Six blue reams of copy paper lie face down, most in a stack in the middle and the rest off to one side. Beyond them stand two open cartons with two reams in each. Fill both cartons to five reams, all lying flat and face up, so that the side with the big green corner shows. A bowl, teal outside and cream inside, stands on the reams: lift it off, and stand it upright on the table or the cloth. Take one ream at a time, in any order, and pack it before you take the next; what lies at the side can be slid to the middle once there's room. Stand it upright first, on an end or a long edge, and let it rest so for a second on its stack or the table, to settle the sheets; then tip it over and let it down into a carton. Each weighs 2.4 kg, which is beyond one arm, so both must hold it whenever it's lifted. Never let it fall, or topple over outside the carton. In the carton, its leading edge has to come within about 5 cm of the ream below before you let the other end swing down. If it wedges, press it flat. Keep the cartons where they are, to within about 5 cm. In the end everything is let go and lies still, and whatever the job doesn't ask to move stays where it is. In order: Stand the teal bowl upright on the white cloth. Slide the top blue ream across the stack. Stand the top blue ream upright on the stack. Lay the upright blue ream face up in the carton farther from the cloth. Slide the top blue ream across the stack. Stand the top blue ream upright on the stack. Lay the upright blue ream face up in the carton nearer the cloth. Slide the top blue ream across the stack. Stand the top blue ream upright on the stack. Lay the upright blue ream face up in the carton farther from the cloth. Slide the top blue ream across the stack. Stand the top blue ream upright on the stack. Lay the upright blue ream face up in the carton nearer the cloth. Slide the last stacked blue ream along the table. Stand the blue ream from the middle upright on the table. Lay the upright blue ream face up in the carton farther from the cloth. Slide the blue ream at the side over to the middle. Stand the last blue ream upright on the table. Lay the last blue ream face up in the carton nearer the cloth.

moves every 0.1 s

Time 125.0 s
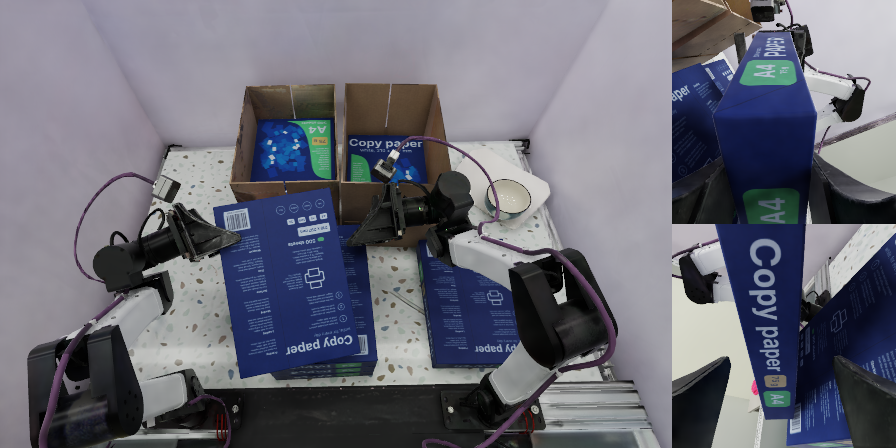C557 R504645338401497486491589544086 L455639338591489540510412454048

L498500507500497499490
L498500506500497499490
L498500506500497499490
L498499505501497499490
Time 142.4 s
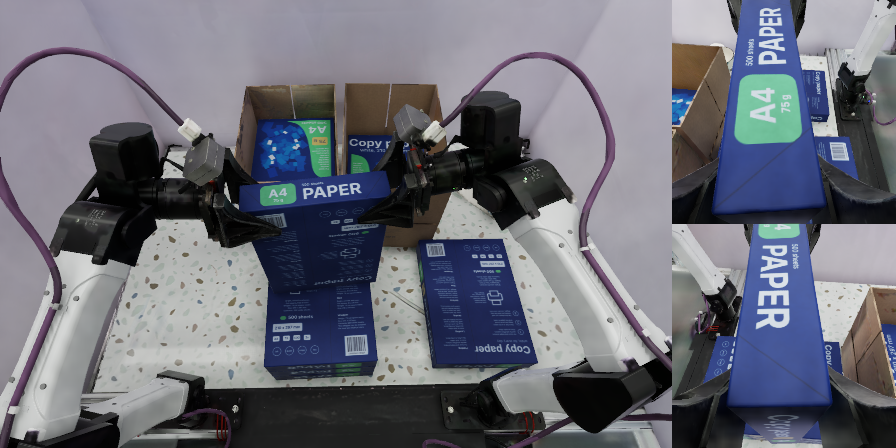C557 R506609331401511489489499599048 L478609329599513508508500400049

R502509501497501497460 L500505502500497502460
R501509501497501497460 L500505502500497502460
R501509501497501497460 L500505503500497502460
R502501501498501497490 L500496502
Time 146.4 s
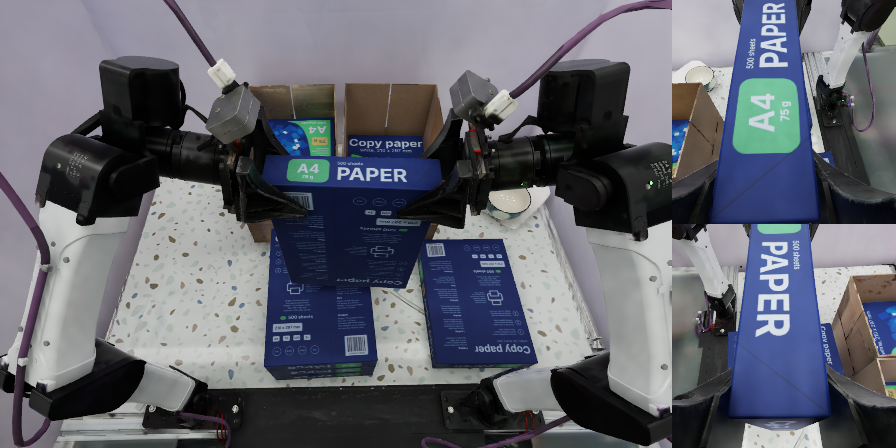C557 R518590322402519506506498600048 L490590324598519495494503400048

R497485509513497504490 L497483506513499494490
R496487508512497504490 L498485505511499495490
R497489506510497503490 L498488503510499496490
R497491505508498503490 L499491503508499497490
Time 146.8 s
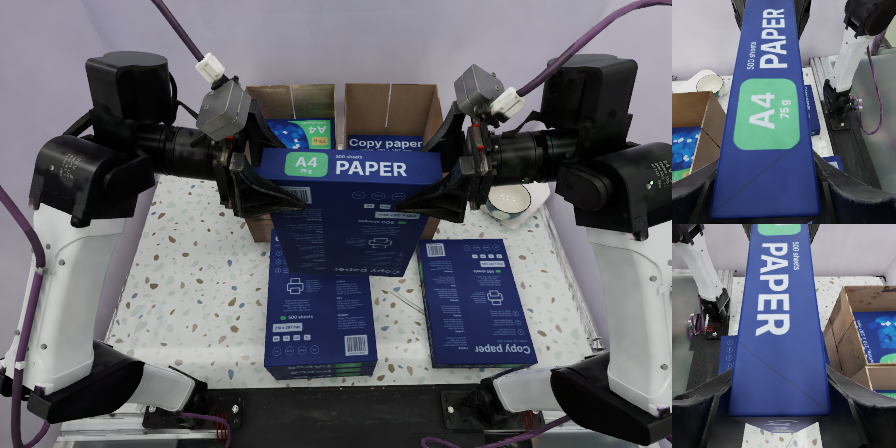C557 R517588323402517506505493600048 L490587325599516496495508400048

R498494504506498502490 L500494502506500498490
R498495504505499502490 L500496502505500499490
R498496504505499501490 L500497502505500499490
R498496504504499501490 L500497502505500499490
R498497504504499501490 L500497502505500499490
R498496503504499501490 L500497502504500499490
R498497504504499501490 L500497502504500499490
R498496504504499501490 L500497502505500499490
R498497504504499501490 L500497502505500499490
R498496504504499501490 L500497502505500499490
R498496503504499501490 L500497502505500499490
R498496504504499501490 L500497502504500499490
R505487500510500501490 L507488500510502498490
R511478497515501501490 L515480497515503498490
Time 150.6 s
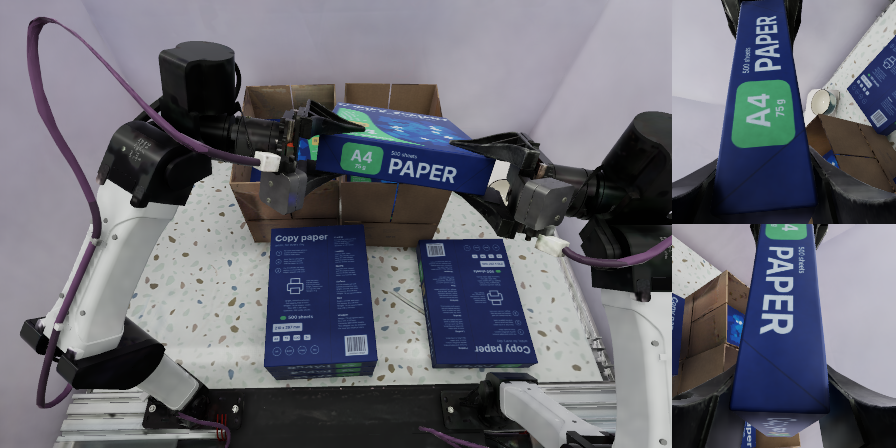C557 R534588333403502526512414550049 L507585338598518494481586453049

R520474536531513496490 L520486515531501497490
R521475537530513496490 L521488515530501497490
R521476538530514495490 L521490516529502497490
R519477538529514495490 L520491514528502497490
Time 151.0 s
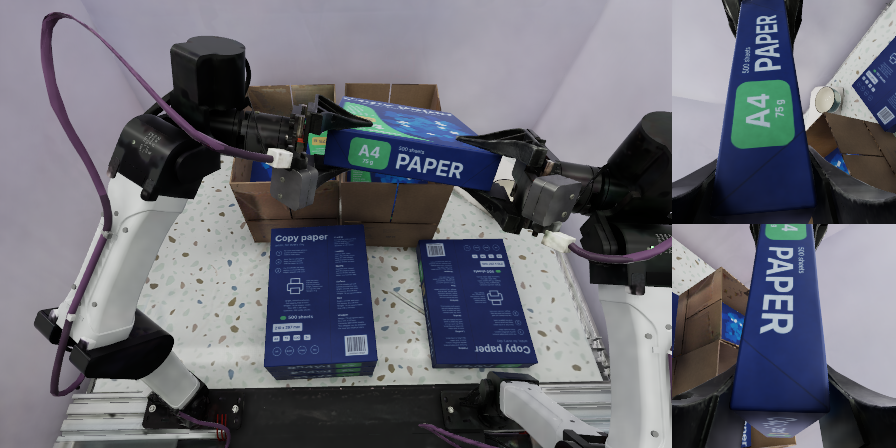C557 R537588335403500525512413548049 L509584340598519495481587455050

R516479536526513496490 L517492513526501497490
R514481533524513496490 L516494511524500498490
R513483532523513496490 L514495510522500498490
R512484531521513496490 L514496511521500498490
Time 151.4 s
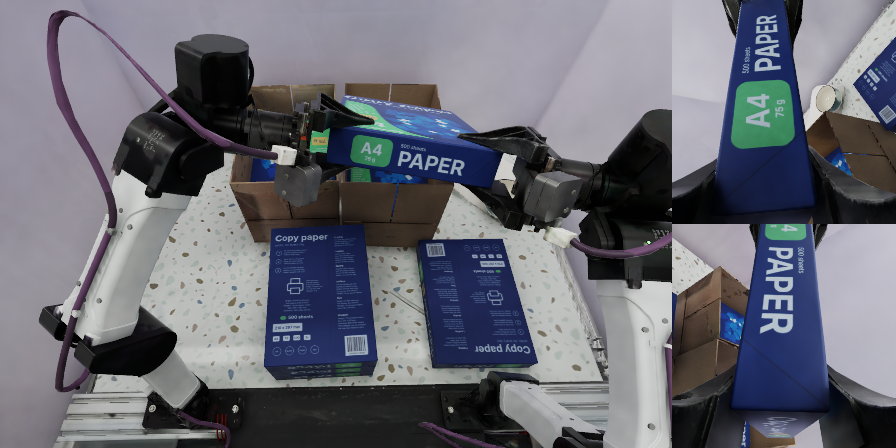C557 R537588336403500525513413548049 L510585341598519495481587455050

R512486531520513496490 L514496512520499499490
R512487531519513496490 L514497512519499499490
R512487531519513496490 L514497512519499499490
R512488531519513496490 L514497512520499499490
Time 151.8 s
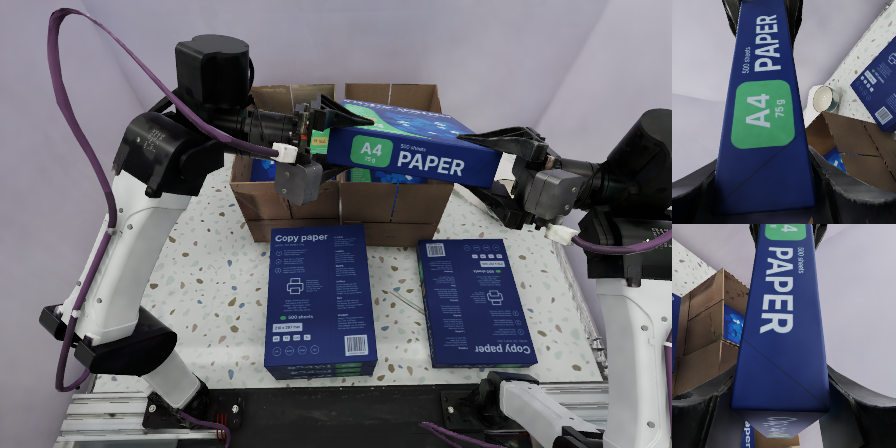C557 R537588336403500524513415551049 L509585340598519495481586453050

R512487531520513496490 L514497512520499499490
R512487530521513496490 L515496513521500499490
R512487531521514496490 L515496513521500498490
R512486531522514495490 L514496512522500498490
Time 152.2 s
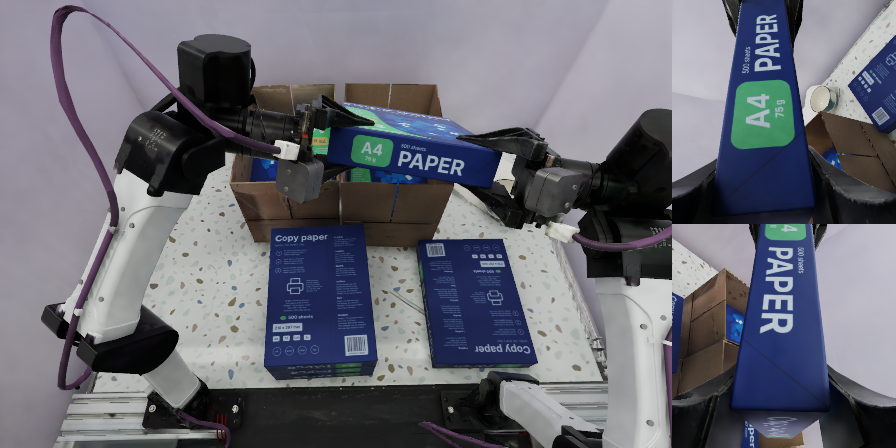C557 R537589336403500525513416552049 L510586341598520496481585451050

R512485530523513495490 L512495513522499498490
R511484528523513495490 L511494511522500498490
R510484528523512495490 L510493510521501497490
R509484526523512495490 L509493509520502497490
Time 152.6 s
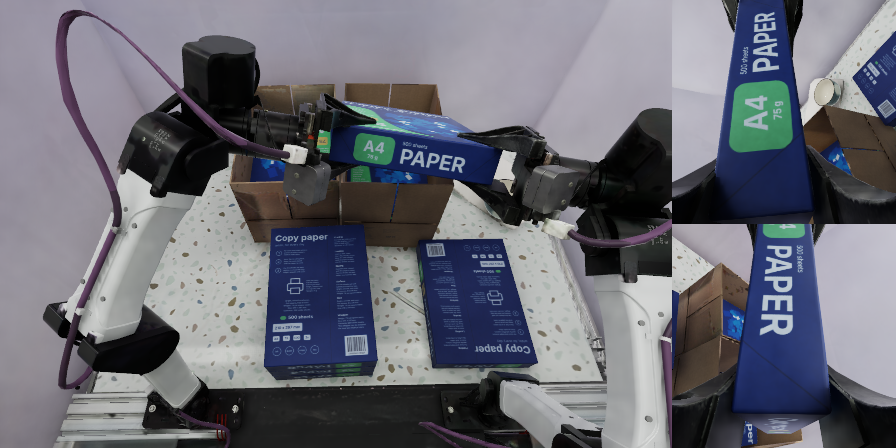C557 R538590339404500527514415551049 L510586343598521499481587454050

R508483522522511495490 L508492508518502497490
R507482518520510496490 L507492505516503497490
R507482514518509496490 L506491502514503497490
R506482511517508497490 L505491500512503497490
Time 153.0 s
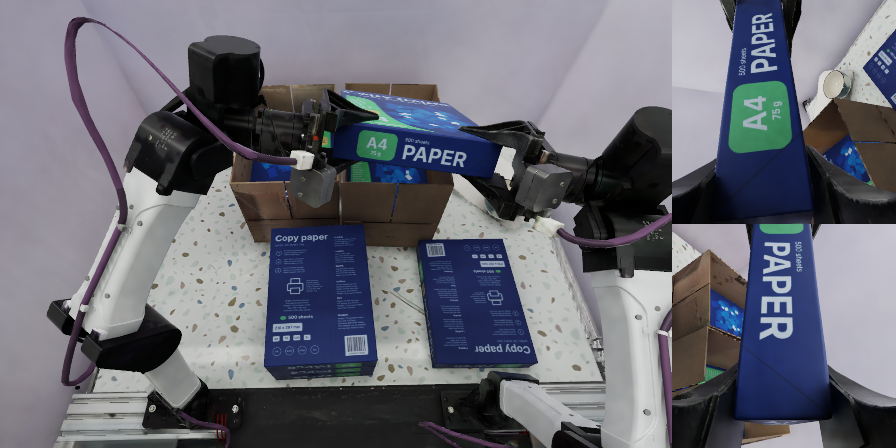C557 R539590342405500530514412545049 L511586345598522501481590461051

R505482509515507497490 L504492499510503497490
R505483508513506498490 L503492498507504497490
R504483506512505498490 L502493496505504497490
R503484504511503499490 L502493495504503498490
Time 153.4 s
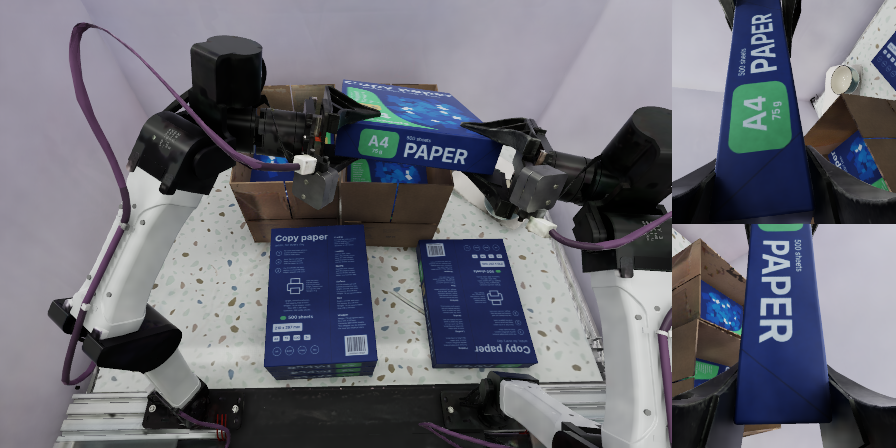C557 R540590343406500533514410541049 L512586346598521503481592465051

R502484503510503499490 L501493494503503498490
R502484502510502499490 L501493494503503498490
R501484501510501499490 L501493494503504498490
R501484501510501499490 L501493494503504498490
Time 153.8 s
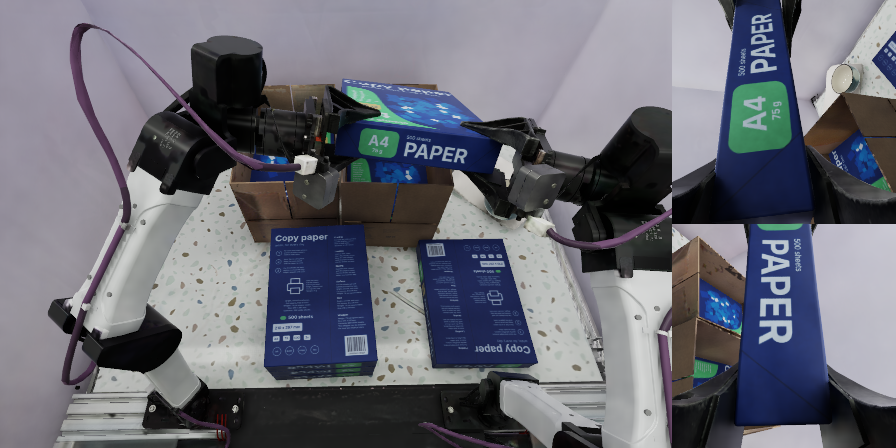C557 R540590344406500534515410541049 L512586346598521503481592466051

R501484500510501499490 L501493494503504498490
R501484500510501499490 L501493494503504498490
R501484500510501499490 L501493494503503498490
R501484500510501499490 L501493494503503498490
R501484500510500499490 L501493494503503498490
R500492503510501499490 L500500497503504498490
R500499505510501499490 L500506499502504498490
R500507507510502499490 L499513502502505498490
R499513509510501499490 L498517503502505498490
R497513508511499499490 L495516501502504498490
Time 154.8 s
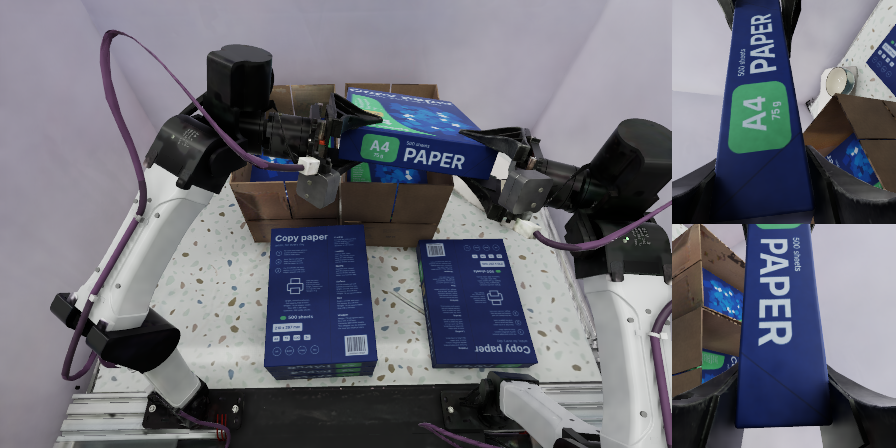C557 R541597346408502539517412544049 L513593350598522499479591464051

R496510507513499499490 L493511499504503497490
R495504505516498499490 L491505497506502496490
R495500502519497498490 L489500494507503495490
R495496501520497498490 L489496493508503495490
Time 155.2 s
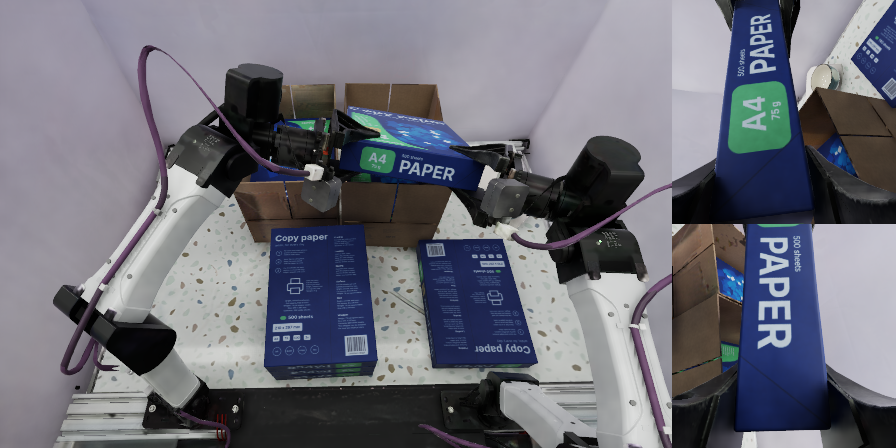C557 R541607350409504542519415548049 L513603353597524497477589460051

R495495500521497498490 L489494493508503494490
R494496500520497498490 L489494493508503494490
R494498501520497498490 L488494494507503494490
R494499501519497498490 L488494494506503494490
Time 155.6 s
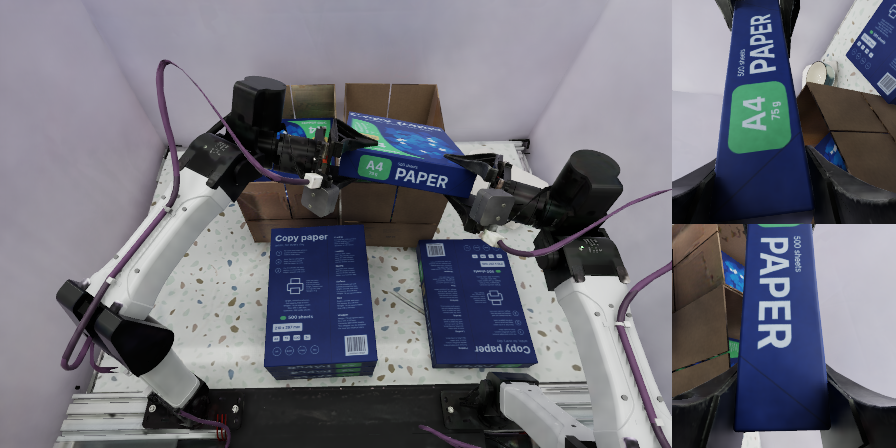C557 R540614352410504543519414548049 L513610356597524496476589461051

R495499502519497498490 L488493494507503494490
R500492501519497497490 L493488493507503493490
R505484500519497497490 L498483493507502493490
R510478500519497496490 L502479493507502492490
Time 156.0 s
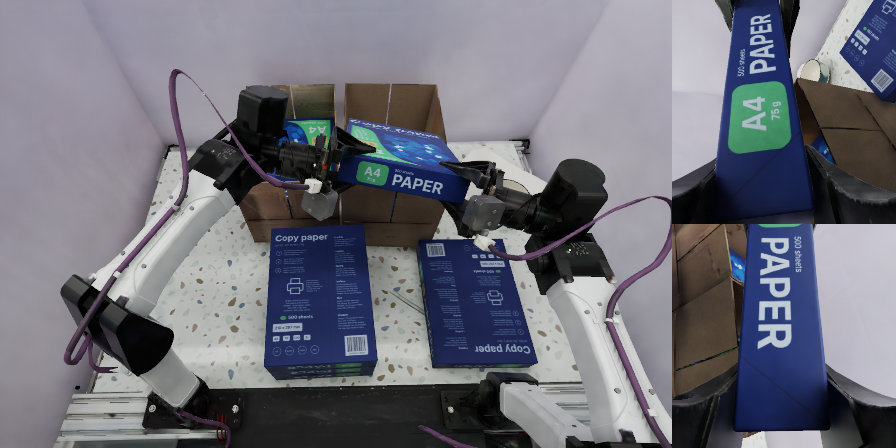C557 R540619353410504544519414548049 L513615357597524495476589461051

R513477501519497496490 L506479495507502492490
R516478502518497496490 L509482497506502491490
R517479503516497496490 L510485498504502492490
R519479504516498496490 L512487502503502491490
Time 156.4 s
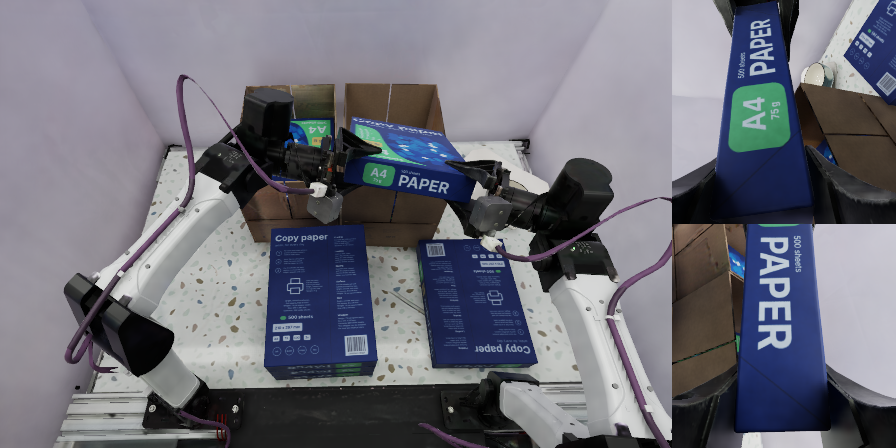C557 R543620354410504543519414547049 L516615357597523494477590463052

R519478504516499496490 L513488504503501492490
R515479513514497495490 L510490517501500491490
R509481520511494495490 L505493530499499490490
R505483528510492494490 L502495540497498489490
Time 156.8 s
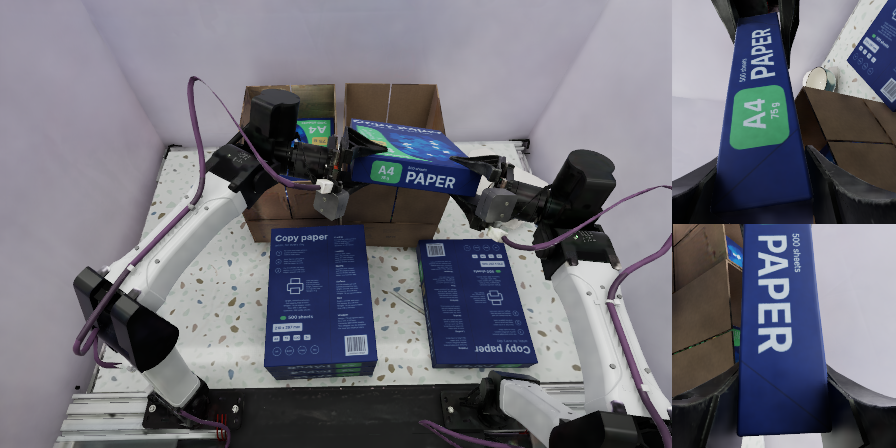C557 R546621359410506542518415549049 L518617360598520493479590461052

R502484529508491495490 L499496544495498489490
R499483525508490496490 L496495543494498490490
R496481521507489498490 L494491543494498490490
R494479519507488499490 L492489543493498491490
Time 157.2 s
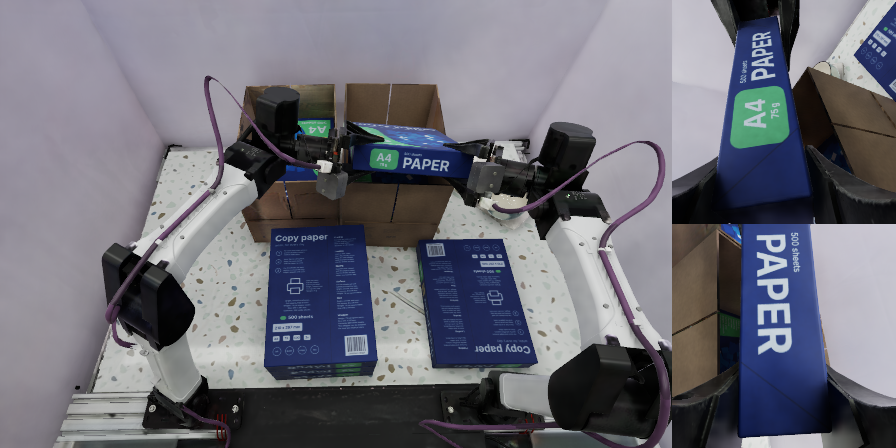C557 R546626371409513541514418556049 L519623371599514492484587453052

R492477518507486500490 L491487543493497491490
R491477517507485502490 L490486544494496491490
R490477516507484503490 L489485543494495491490
R488477515506484504490 L487484543493495492490
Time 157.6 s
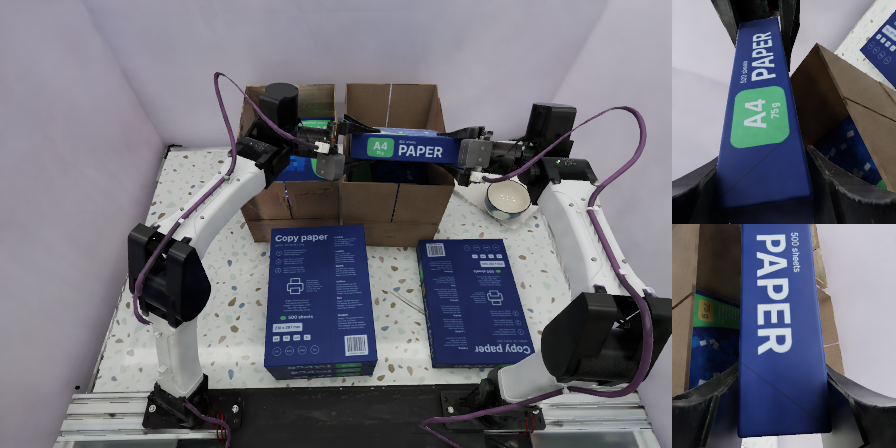C557 R546631382410520538510423563049 L518628382599509492488583446052

R487475514506483505490 L485481543493494492490
R485475514506483506490 L484480543493494492490
R484475514506483507490 L482479543493493492490
R484471508507484508490 L482473537495494493490
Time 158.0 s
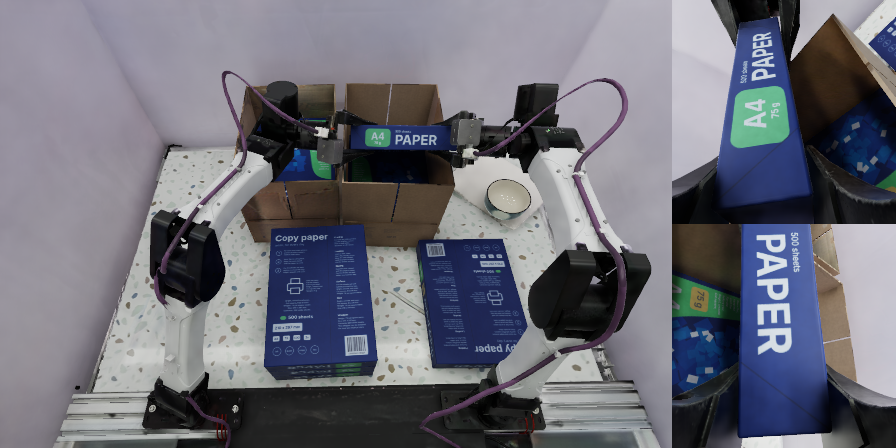C557 R546634393410526535506428569049 L518633393600505493492579440052

R485466503508485509490 L484467531496494494490
R485466498507485511490 L485467526494494496490
R485466496506485511490 L484466525493494497490
R485467497506485512490 L483467527494493497490
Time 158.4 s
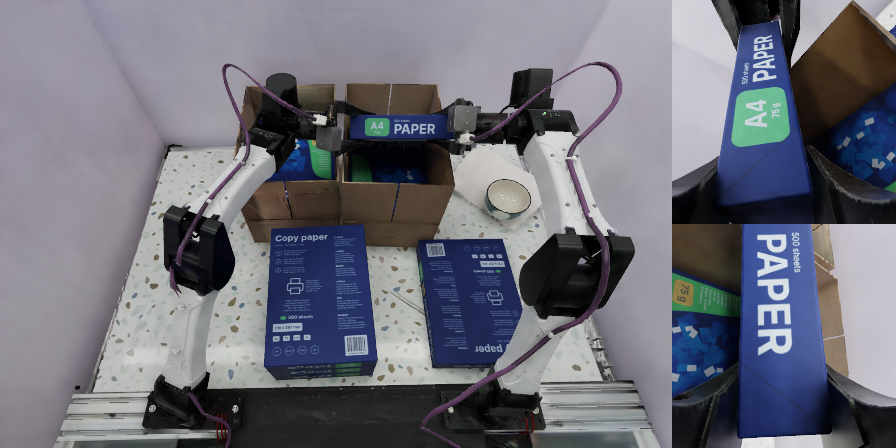C557 R546633399410527535505429570049 L518632399600503491492578438052

R485468498506485512490 L482468528493493497490
R486470500506486512490 L483470528494492497490
R486472503507486511490 L483471531495490498490
R488478503507487510490 L486480525496490499490
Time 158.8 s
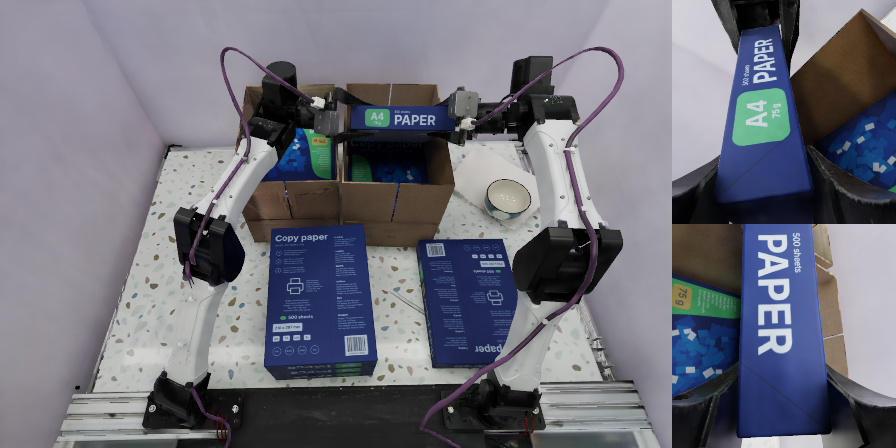C557 R547631401410528533507433574049 L518629402599502488490573433052

R489484503507489508490 L488488520497490499490
R489489502508490507490 L489494515498491499490
R489489501508490507490 L489495514498491500490
R490491502508491506490 L490498512497492500490
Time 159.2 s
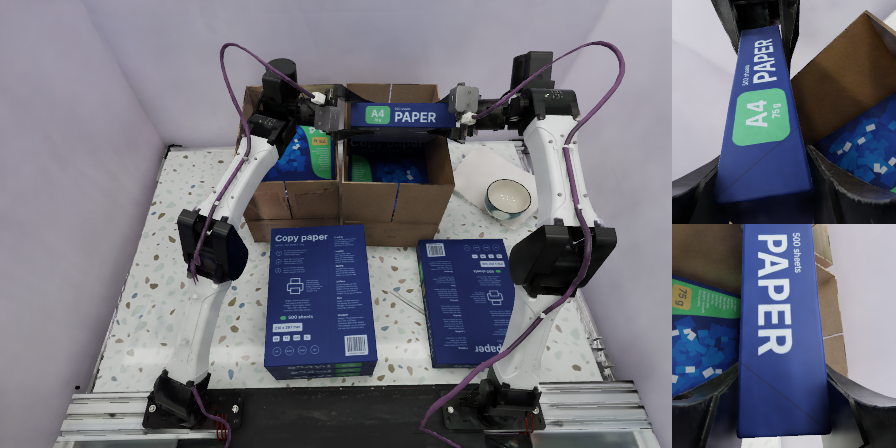C557 R547631402410529533506434575049 L519629402599502488491572432052

R491493503507491505490 L491501511497492500490
R492495504507492505490 L492503510497493501490
R492496505506493505490 L493505509496493501490
R493498506506493505490 L495507508495494501490
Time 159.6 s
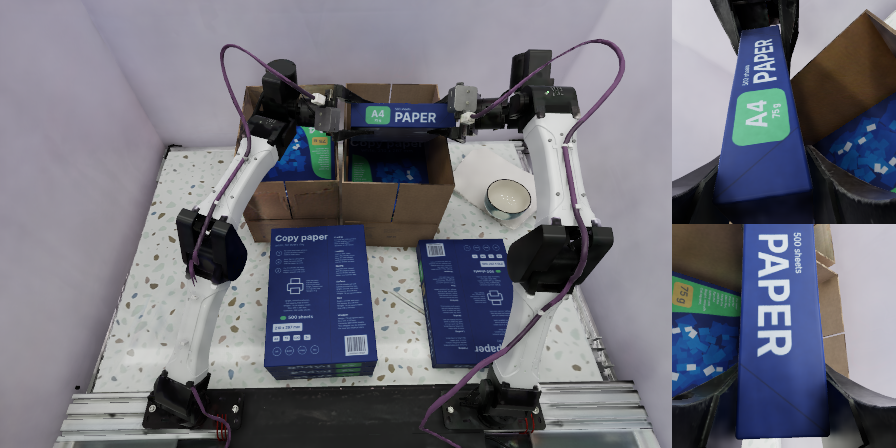C557 R547631402411531532505434575049 L519629402599502489491573432052

R494499507505494505490 L496510507495494502490
R494498507505494505490 L496509507495494502490
R494498507506494506490 L496509507494494502490
R494498507506493507490 L496509507494494502490
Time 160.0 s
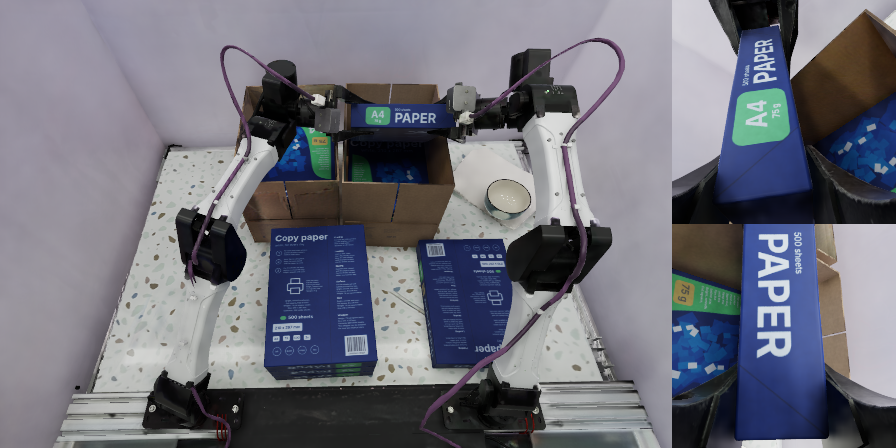C557 R547631402411532533504435576048 L519629402599502489491573432052

R494498507506493507490 L496509507494494502490
R494498507506493507490 L496509507494494502490
R494498507506493507490 L496509507494494502490
R494498507506493507490 L496509507494495502490
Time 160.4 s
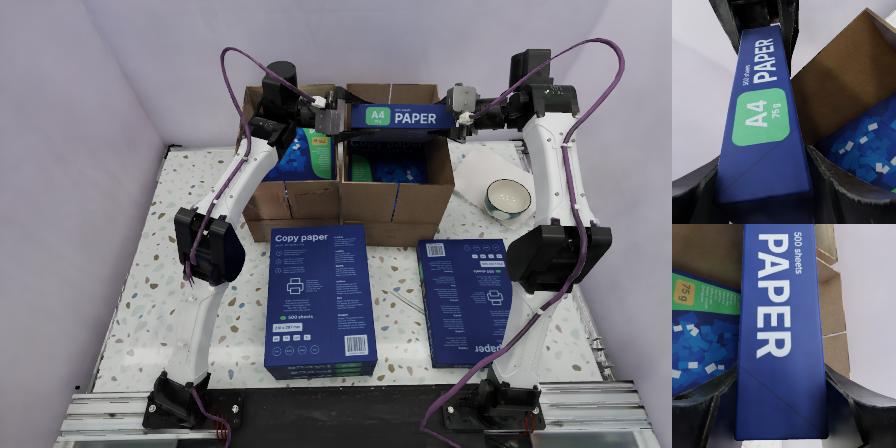C557 R547631402411532532504435576048 L519629402599502489492574433052

R494497508506493507490 L496508508493495502490
R494497508506494507490 L496508508493496502490
R494497508506494507490 L496508508493496502490
R494497508506494507490 L496508507493496502490
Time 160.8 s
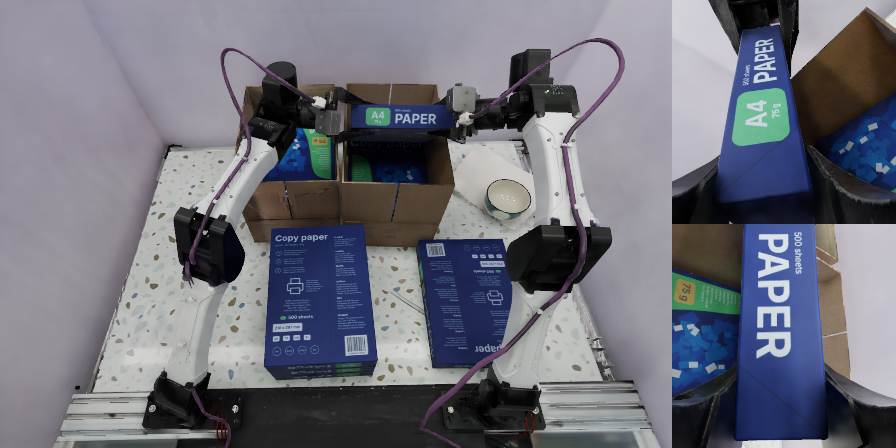C557 R547631402411532532504435576048 L519629402599502490492574433052

R494497508506494507490 L496508507493496502490
R494497508506493507490 L496507507493496502490
R494497508506494507490 L496508507493496502490
R494497508506494507490 L496507507494496502490
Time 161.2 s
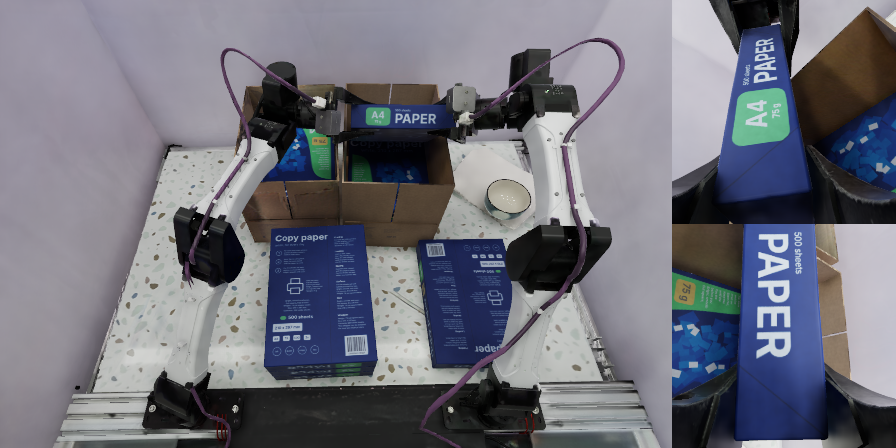C557 R547631402411532532504435576048 L519629402599502490492574433052

R494497508506494507490 L497507505494497502490
R494497508506494507490 L498507504494497502490
R494497508506493507490 L499507503494498502490
R494497508506493507490 L499507503494498502490
R494497508506493507490 L499507503494498502490
R494497508506494507490 L499507502494498501490
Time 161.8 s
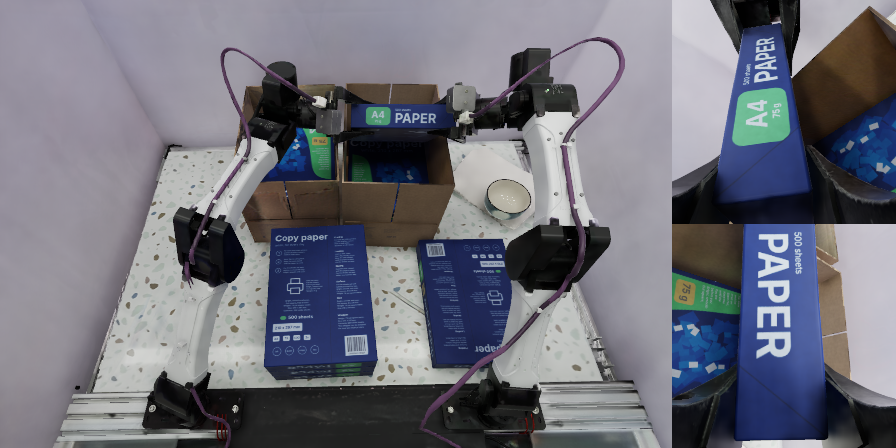C557 R547631402411533532504435576048 L519629402600502491493574433052

R494497507507494507490 L499507502495499501490
R494497507507493507490 L499507502495499501490
R493498507506493507490 L500507501497500501490
R494497507506493507490 L500507501
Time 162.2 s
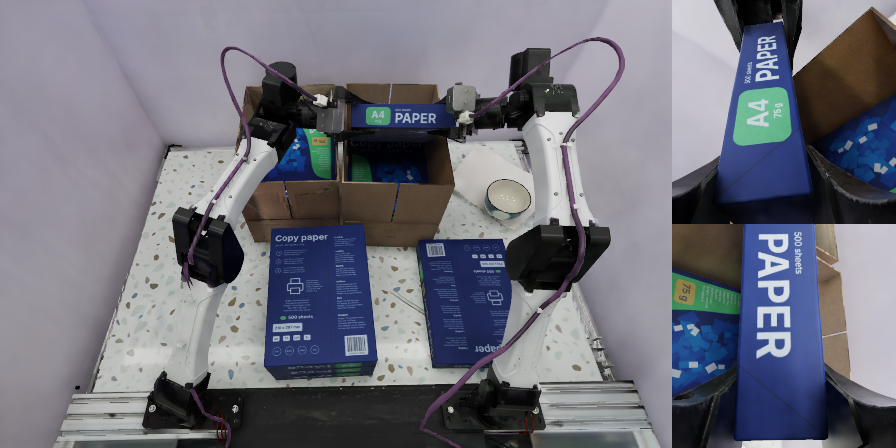C557 R547631402411533532504435576048 L519629402600502492493572431051

R494497507507493507490 L500506501
R494497507507493507490 L500506501
R494497507507493507490 L500506501
R493497507507493507490 L500506501
R493498507506493507490 L500506501
R493497507507493507490 L499506501
R494497507507493507490 L500506501
R494497507507493507490 L500506501
R493498507506493507490 L500505501
R493498507507493507490 L500505501
R494497507507493507520 L500505501498501501518
R494497507507493507520 L500505501498501501518
R494498507506493507520 L500505501498501501517
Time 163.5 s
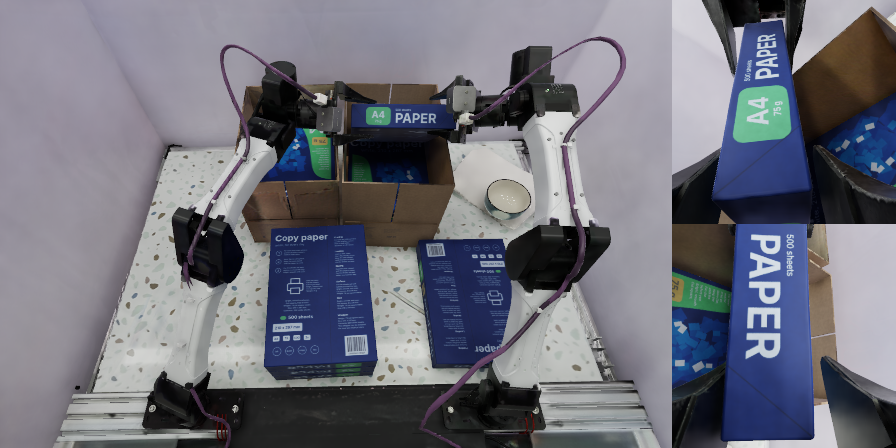C557 R547630404411531534502430571068 L518629402600503493493571430067

R493503502500494509500 L501504501
R493506501497494509500 L503503501
R493509499495494510500 L503501499
R492510498494494510500 L503501498
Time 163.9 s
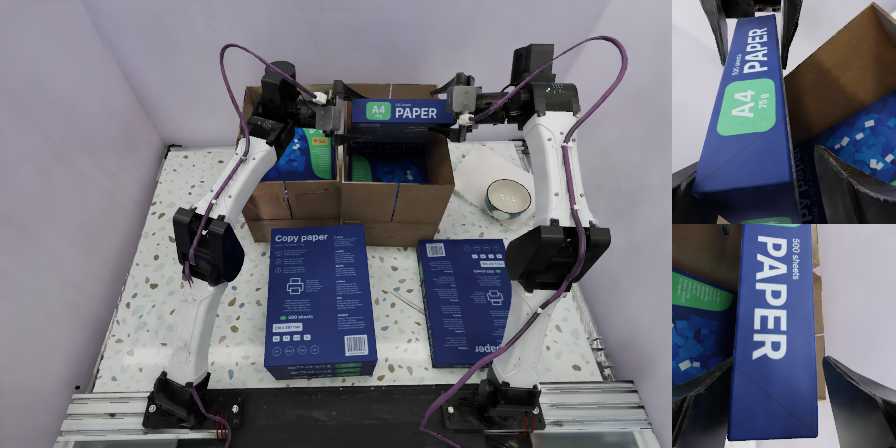C557 R547628405411530535501427568070 L518630403600503493493570429068

R498508497494496508500 L498496498502501500500
R503505497494497507500 L493491499503501501500
R509502497495499505509 L488487499505499502511
R514498497495501504509 L482483499507498503511
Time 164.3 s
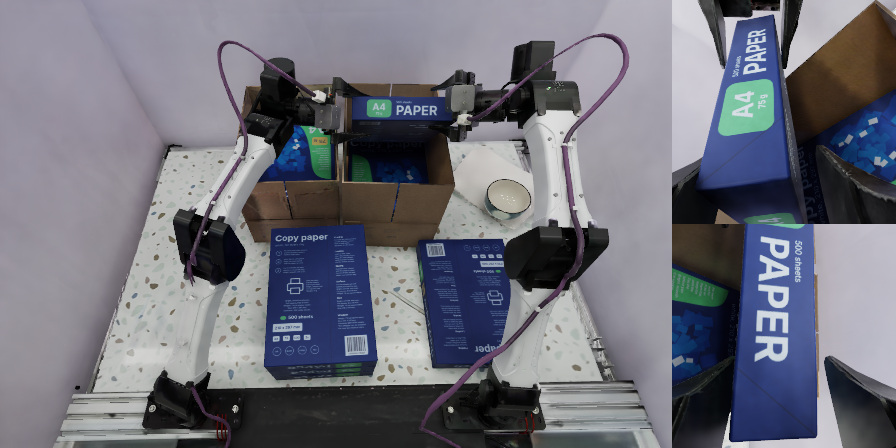C557 R547626406413532537499423564076 L517629404600504494493572431074

R519499493494502504514 L479485498510497504516
R523502490492503504507 L477483497513497503509
R526503487491504505500 L477484495515498503506
R529506484489505505500 L476482492515499503500
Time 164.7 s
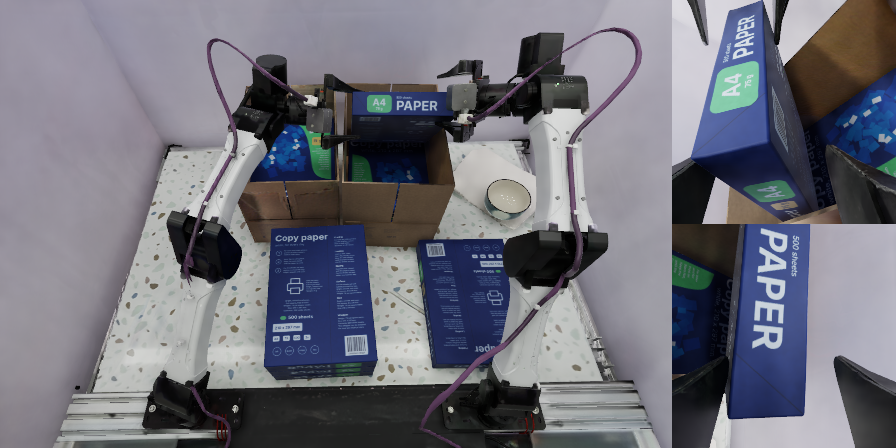C557 R550623407416535542497420559088 L511629405600509497491577437086

R531506482488506505500 L475476488516499503500
R535504480488508504500 L474471484517500503500
R538501479489509503500 L473467482517500502500
R536500477489509504500 L475465482518501501500
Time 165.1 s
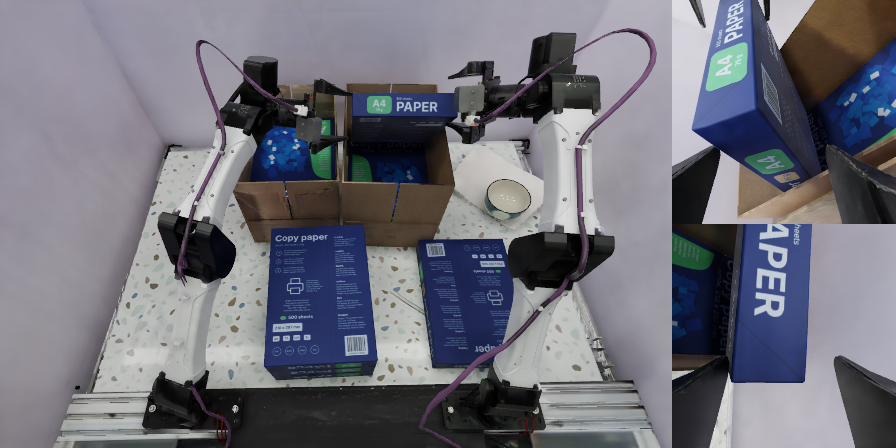C557 R557623406420539547495419559088 L505630405599513499488583446086

R528499478489507506500 L480465482515501500500
R523499477489506507500 L483470483513501500500
R506510472482502512500 L486475483511502500500
R488533470472498517500 L486479484510502501500
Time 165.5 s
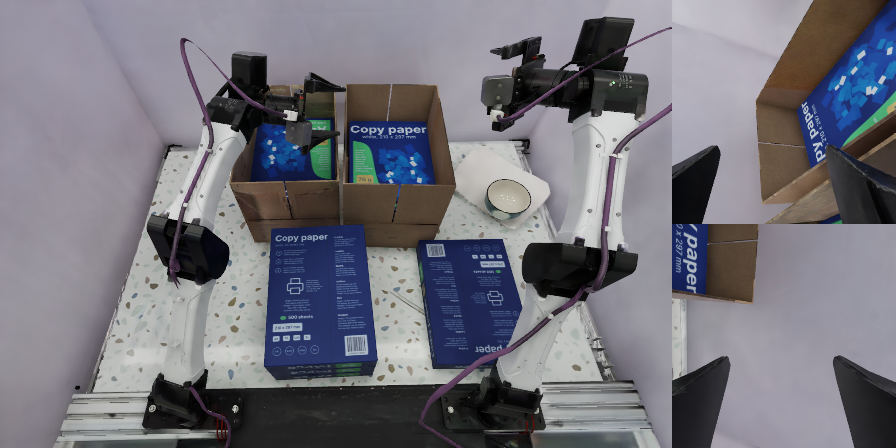C557 R572609407434536566491409540087 L501626403599515500487588455086

R479548472467495521500 L487480485508502500500
R479554472464495522500 L487479485508502500500
R478553470464494522500 L488480485509502500500
R477554468464494523500 L488479484509502500500
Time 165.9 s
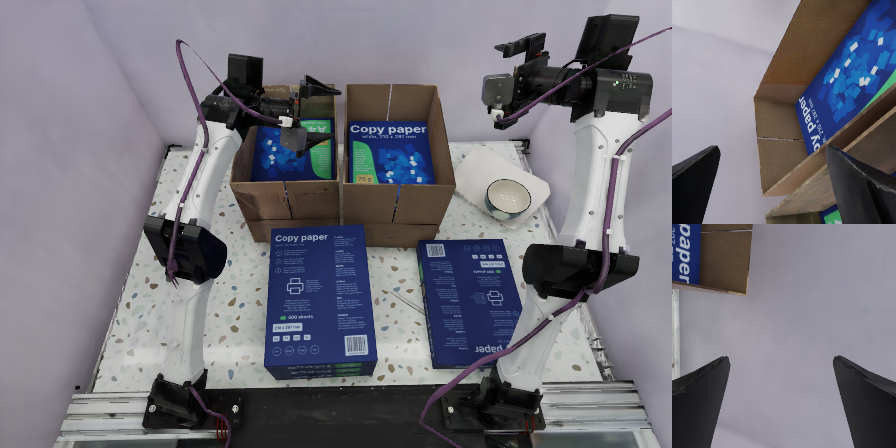C557 R573607407436536568489408538087 L499627403598518500484589458086

R476554468463494523500 L490477484509502499500
R476559470462494524500 L492475485507502499500
R476560472462493525500 L493474485506501498500
R475561472462493525500 L495475486504501498500
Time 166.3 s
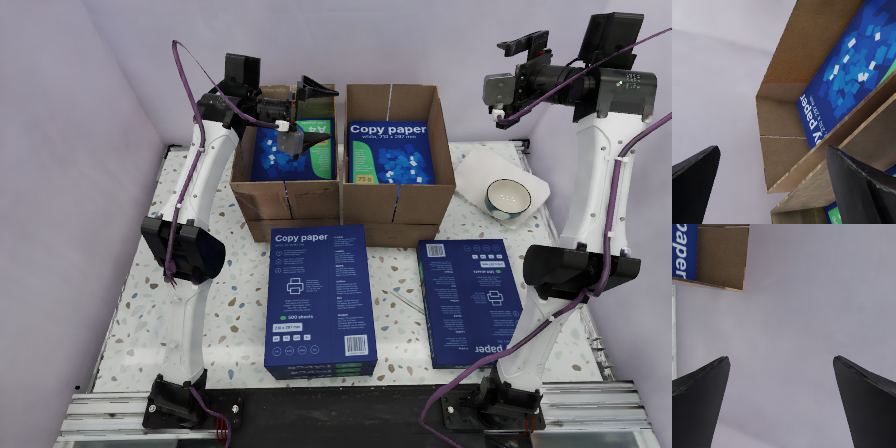C557 R574606406438536569488408538087 L497627402598519500483590461086

R475560472462493526500 L496478488504501498500
R475561472462493526500 L496476489505501498500
R475558472463493525500 L496479490504501498500
R475550471466493524500 L497484492503501498500
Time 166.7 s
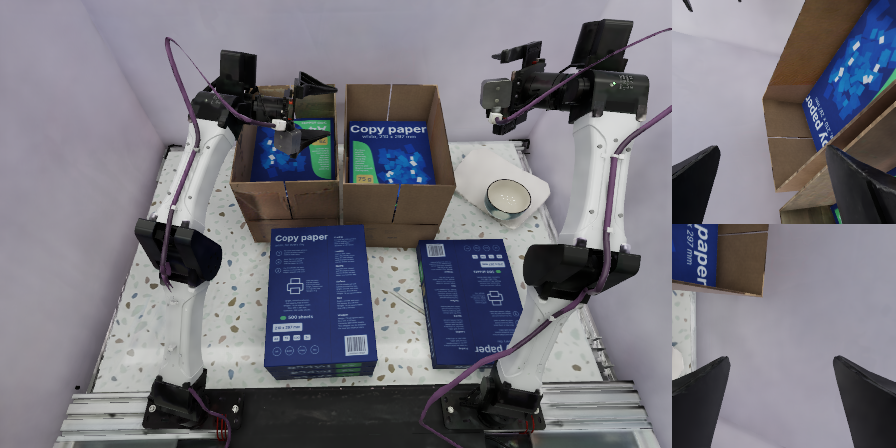C557 R573613406436540565491412546087 L496622399598518501484592464086

R476537471471494522500 L499492495
R478531474475494519500
R482525477479495516500 L502507502
R484516480484496513500 L502509504
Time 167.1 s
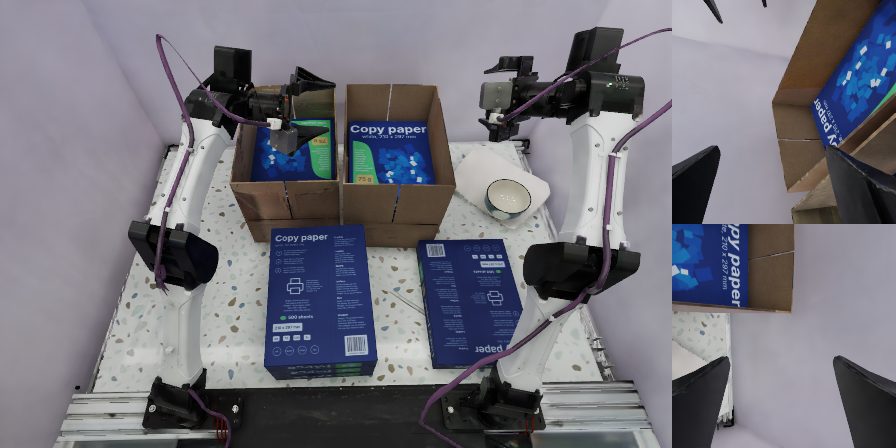C557 R570618402430542558499419558087 L496619398599517501485593466086

R488512484488496509500 L501508504
R491511488491497506500 L501507503
R494508491494498503500 L501506503
R497505496496499501500 L501506503
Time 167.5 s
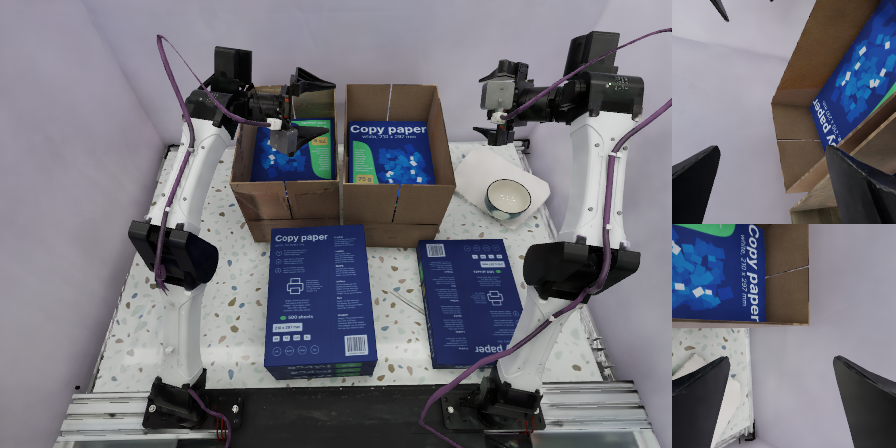C557 R568620399426542552503424565087 L496619398599516500485593466086

R499504498 L501506503
R500503500 L501506503
L501505503
R501497501 L501502501
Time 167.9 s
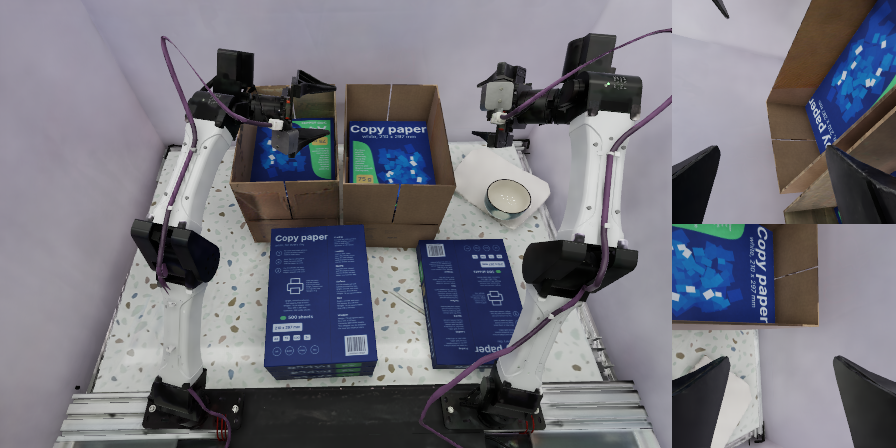C557 R567622398425543551504427568087 L496622399599517500484592464086

R501496501503500499500 L500498500
R500496501 L500496499
R501496501 L500495499
R501496501 L500496499
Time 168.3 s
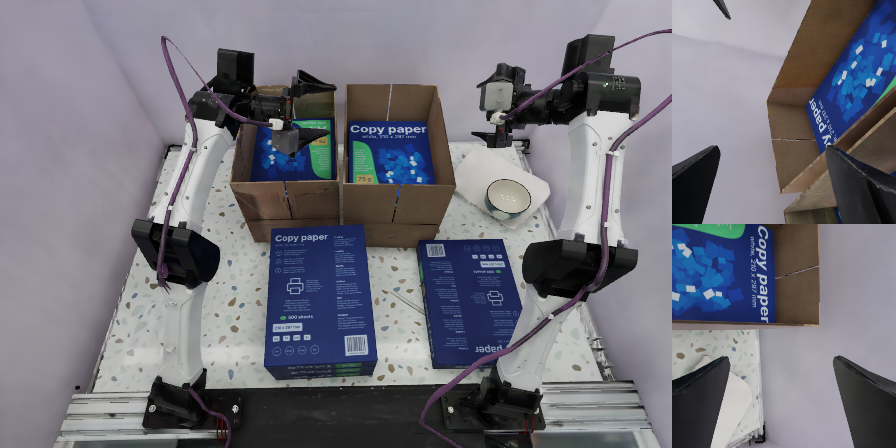C557 R567623398425543551504427568087 L496621399599517500484592465086

R500494500503500499500 L500498499
R500495499
R500495499 L500502499
R500494498 L500502499
